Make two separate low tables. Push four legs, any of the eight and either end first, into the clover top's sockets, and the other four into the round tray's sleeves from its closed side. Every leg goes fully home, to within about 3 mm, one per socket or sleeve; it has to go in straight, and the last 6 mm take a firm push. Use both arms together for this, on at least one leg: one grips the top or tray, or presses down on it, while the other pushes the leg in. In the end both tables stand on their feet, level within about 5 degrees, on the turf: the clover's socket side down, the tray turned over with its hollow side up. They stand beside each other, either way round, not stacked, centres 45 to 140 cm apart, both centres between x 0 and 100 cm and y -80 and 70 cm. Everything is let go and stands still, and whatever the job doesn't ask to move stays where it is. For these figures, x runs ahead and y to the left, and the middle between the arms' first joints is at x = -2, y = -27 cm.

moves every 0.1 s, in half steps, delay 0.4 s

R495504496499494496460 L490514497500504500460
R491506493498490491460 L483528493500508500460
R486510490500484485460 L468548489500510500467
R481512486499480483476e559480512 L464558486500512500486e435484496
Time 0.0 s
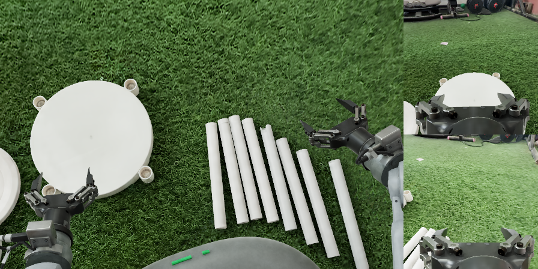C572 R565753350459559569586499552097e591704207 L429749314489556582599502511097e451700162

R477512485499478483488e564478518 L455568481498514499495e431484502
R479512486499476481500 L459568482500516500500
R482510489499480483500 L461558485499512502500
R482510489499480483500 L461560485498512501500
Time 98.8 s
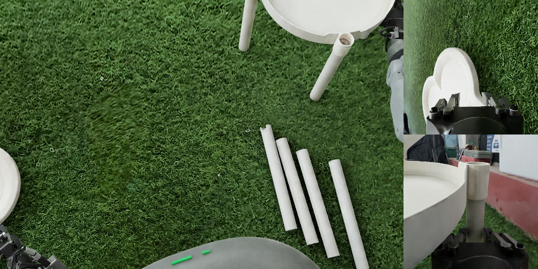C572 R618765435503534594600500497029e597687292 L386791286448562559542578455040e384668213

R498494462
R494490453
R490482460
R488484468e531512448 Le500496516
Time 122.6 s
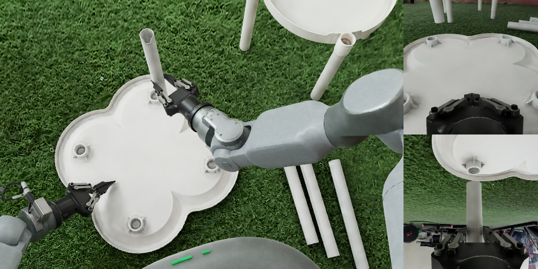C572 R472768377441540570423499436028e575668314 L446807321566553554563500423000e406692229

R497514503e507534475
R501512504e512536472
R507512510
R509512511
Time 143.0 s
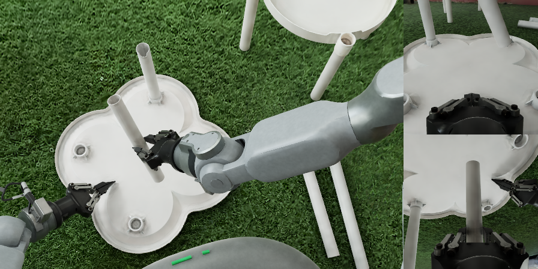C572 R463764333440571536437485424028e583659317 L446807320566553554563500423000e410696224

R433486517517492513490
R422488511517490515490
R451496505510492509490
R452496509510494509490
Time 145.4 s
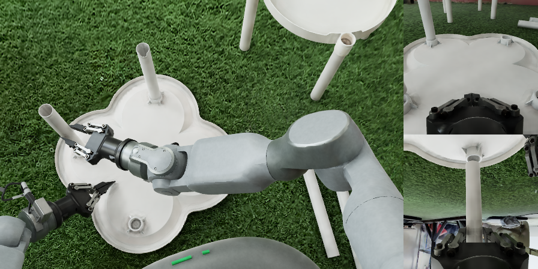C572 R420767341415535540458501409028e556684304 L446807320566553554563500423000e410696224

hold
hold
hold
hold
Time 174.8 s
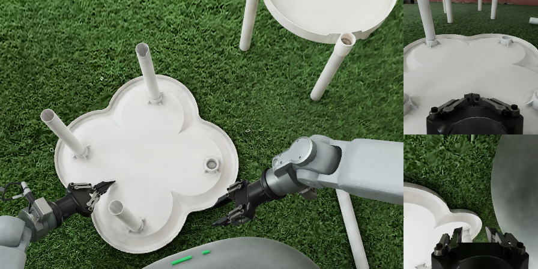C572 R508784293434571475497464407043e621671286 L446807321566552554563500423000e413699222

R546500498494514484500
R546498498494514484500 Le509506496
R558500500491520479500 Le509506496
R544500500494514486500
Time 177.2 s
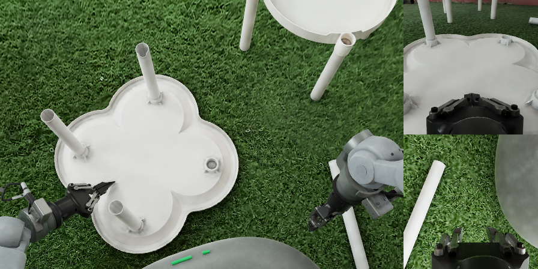C572 R569787289485595474416474453043e637652277 L446807320566552554563500423000e414699222

R548504499494512484500
R549504495494512484500
R552502492491518481500
R546504500494512484500
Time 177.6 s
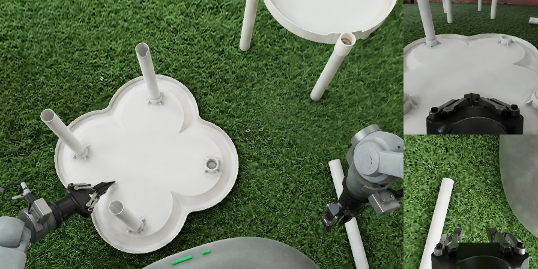C572 R580788288494595469408483465043e637649279 L446807320566552554563500423000e414699222

R535512501495508488500
R530516498494510490500
R531516500494508490500
R521512500498504493500e488496522
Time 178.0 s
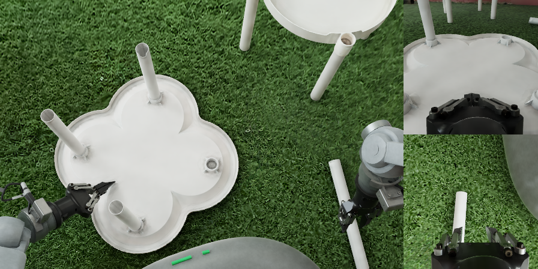C572 R590788287503593464403493476043e636648281 L446807320566552554563500423000e414699222

R508514500 Le511506499
R504516495 Le511508499
R501516498
R502516501
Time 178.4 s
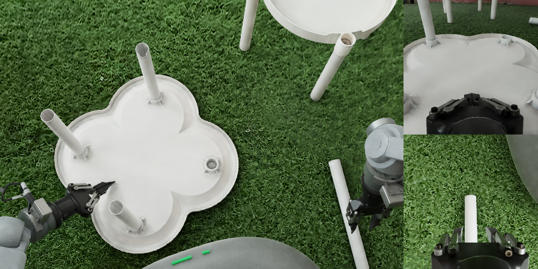C572 R596791287506592461402499482043e635649283 L446807320566552554563500423000e414699222

R500516500e483500522
R500516500e482498526
R502510499
R503506497
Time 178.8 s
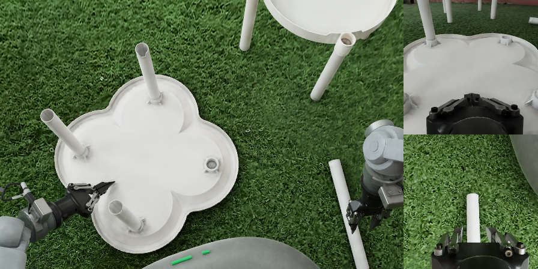C572 R597794287507592461402500482043e633649286 L446807320566552554563500423000e415700221

hold
hold
hold
hold
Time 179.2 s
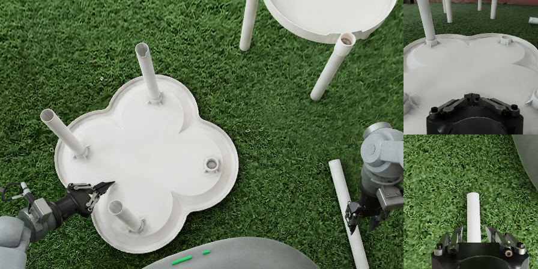C572 R597796286507592460402500482043e630649289 L446807320566552554563500423000e415700221

R501516502
R501532502
R502540499
R502538501e470520527
R502524501e474508526
R504518499
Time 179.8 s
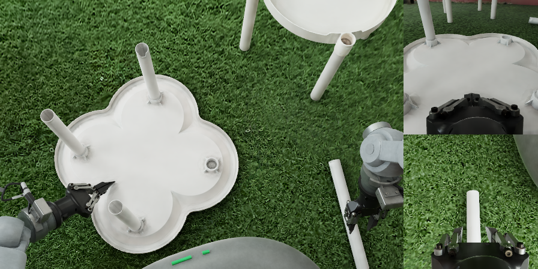C572 R597798287507592461402500482043e629650290 L446807320566552554563500423000e415700221

R503518497
R502518499
R502510499e483502518
R501510498e480500521
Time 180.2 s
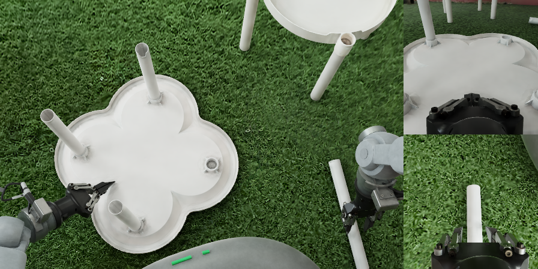C572 R597805287507592461402500482043e625654294 L446807320566552554563500423000e415700221

R502512499
R503516497
R502516499
R501508498499500498460
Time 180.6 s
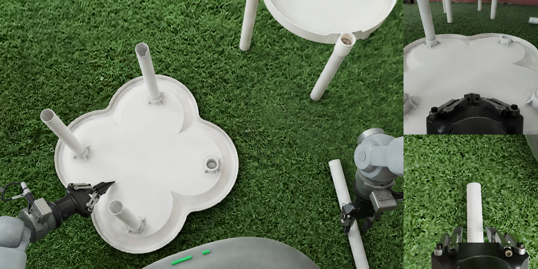C572 R597807287507592461402500483043e622655296 L446807320566552554563500423000e415700221

R501502498499500498460e489500509
R500500500500500500470e492498508
R502500501500500500473
R502500499500500500473
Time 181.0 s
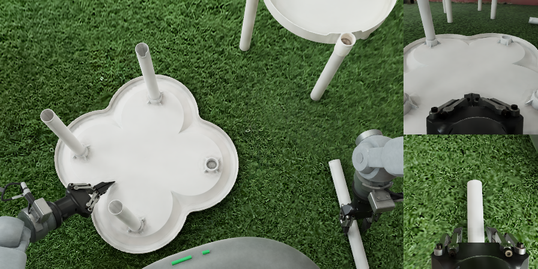C572 R597810287507592461402500482037e620656297 L446807320566552554563500423000e415700221

R500500500500500500473
hold
hold
hold
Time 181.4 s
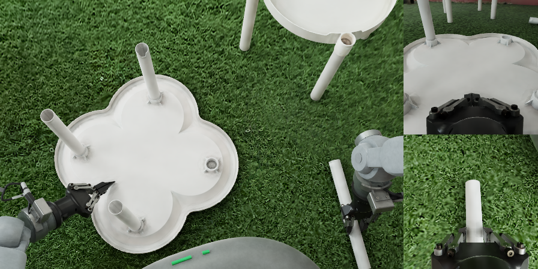C572 R597810287508591460402501483028e619656298 L446807320566552554563500423000e415700221

hold
R498478499
R500458500
R493436502503498503490
R489424503505498504490
R463440513514494510490e534446482
R444464522522490517490e525460484
R456480509515490513490
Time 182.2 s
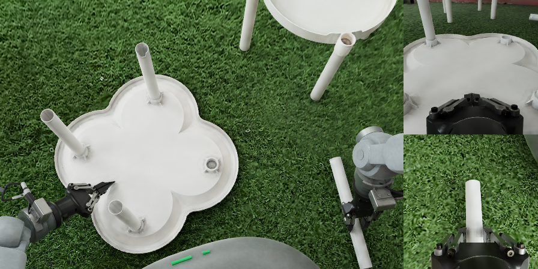C572 R597805288508592461402501482028e622652298 L446807320566552554563500423000e415700221

R458482509515492513490
R445482524523490515490
R454484516517492513490
R451484518517492513490
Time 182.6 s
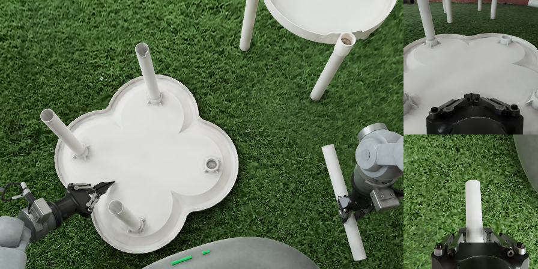C572 R589795292503596472403496477028e628643294 L446807320566552554563500423000e415700221

R444482530525490515490
R451482520517492513490
R451482518517492513490
R444482530524490517490
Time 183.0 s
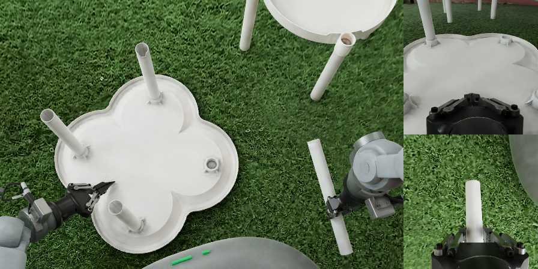C572 R580792296496599485405491469028e631641292 L446807320566552554563500423000e415700221

R454484516517492513490
R456486515516492511490
R443482526523488515490
R454486516517490513490
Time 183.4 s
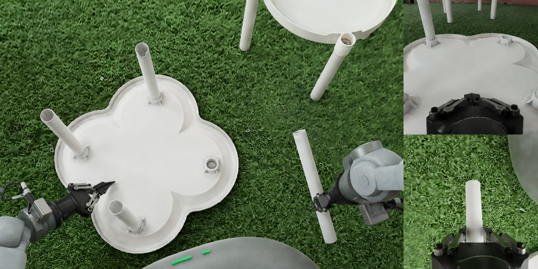C572 R569788302486599501409487461028e632640290 L446807320566552554563500423000e415700221

R453486514517492513490
R443484526523490515490
R453488514515490513490
R454488514517490513490e499516498
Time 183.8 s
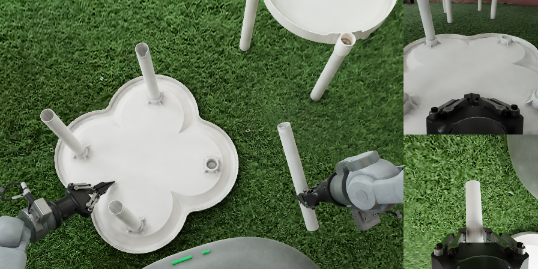C572 R559785307476596514413485453028e633640289 L446807320566552554563500423000e415700221

R444482524523490515490e496522499
R455486519518492511490
R450484521517490513490
R442484528523490515490
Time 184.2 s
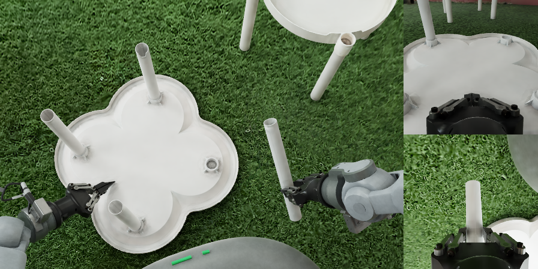C572 R550782312466591525418484445028e632642290 L446807320566552554563500423000e415700221

R455488521518492511490
R453488518518490511490
R444482528525488515490
R455488519517492513490
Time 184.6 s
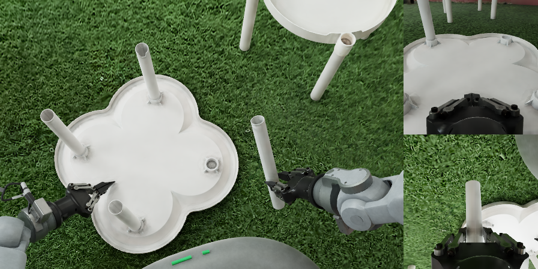C572 R539779317456582535423486437028e630645290 L446807320566552554563500423000e415700221

R455490519518492511490
R442484528523488515490
R453488520518490511490e487530501
R454488523518492511490e489534495
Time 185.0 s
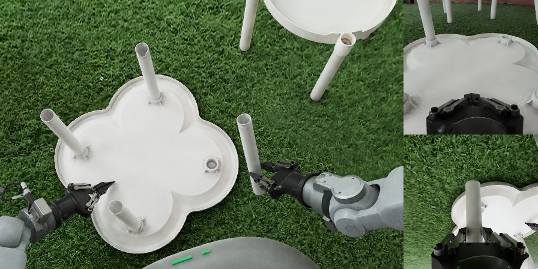C572 R529775322445572543429488430028e627650293 L446807320566552554563500423000e415700221

R444482530522490517490
R453486526519492514490
R461492522516494509490
R459490520516492511490e488536490
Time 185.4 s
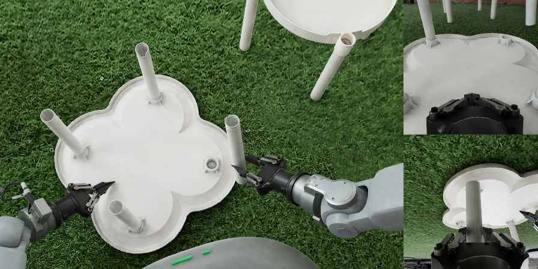C572 R520773326436560548435493424028e623655295 L446807320566552554563500423000e415700221

R462490516514494510490e495536482
R483508516509498505490
R489518511505498504490
R490522506
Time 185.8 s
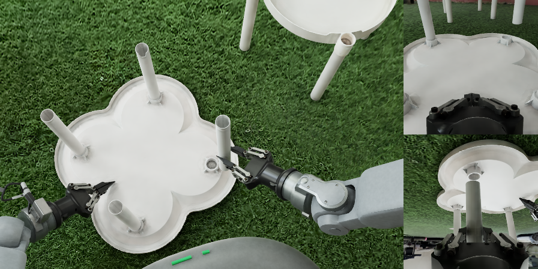C572 R510770330428547551441497420028e620661295 L446807320566552554563500423000e415700221

R493514502e502526478
R496510501e508524473
R502510507
R502512509
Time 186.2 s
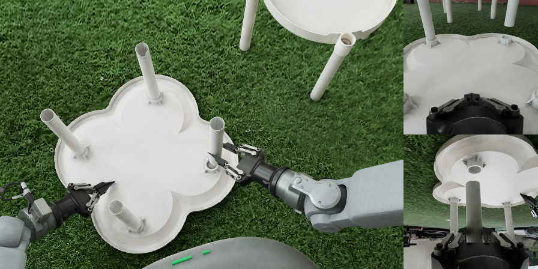C572 R507771332426542552443500418028e618667293 L446807320566552554563500423000e415700221

R498514501
R498514499e502522478
R500510500e508520473
R502502507
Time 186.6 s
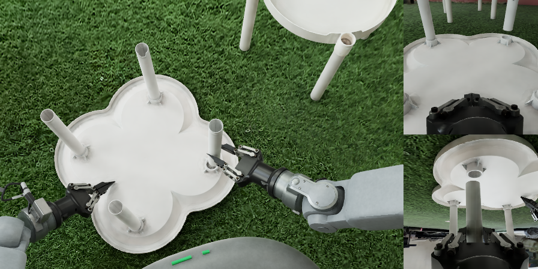C572 R506774333425542552443500418028e618671290 L446807320566552554563500423000e415700221

R502496509
hold
hold
hold
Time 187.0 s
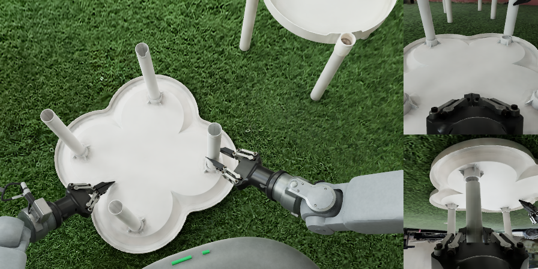C572 R506777332425542552443499418028e618674287 L446807320566552554563500423000e415700221

R497504497502500499490
R493506496
R491510493
R497510497e502514484
R498508499e506514479
R501504504
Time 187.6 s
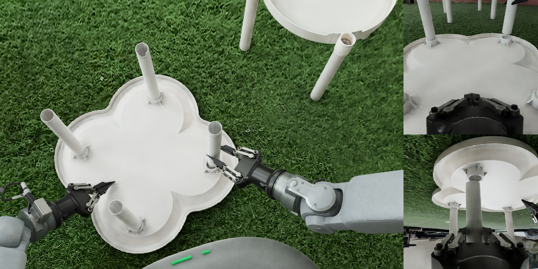C572 R506777333426541552443501418028e618674287 L446807320566552554563500423000e415700221

R500502506
R498504501
R496502499
Re503506488
